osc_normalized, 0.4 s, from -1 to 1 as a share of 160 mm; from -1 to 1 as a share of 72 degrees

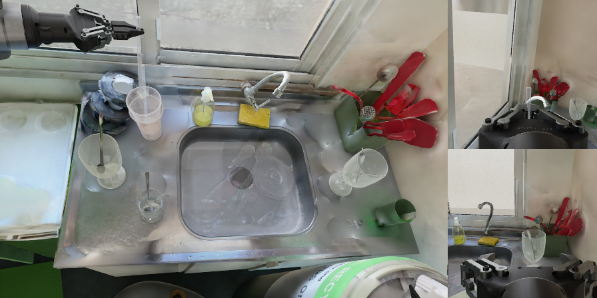R 303 -453 273, 89 37 -27, 38 -92 1, 103. L 566 267 400, 56 -81 -19, -81 -58 9, 5. Camera 142 59 863, 45 -4 -89, 26 -95 18

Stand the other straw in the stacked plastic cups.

[0.000, 0.000, 0.000, 0.000, 0.000, 0.000, -1.00, 0.001, 0.003, -0.014, -0.004, -0.002, 0.003, 1.00]
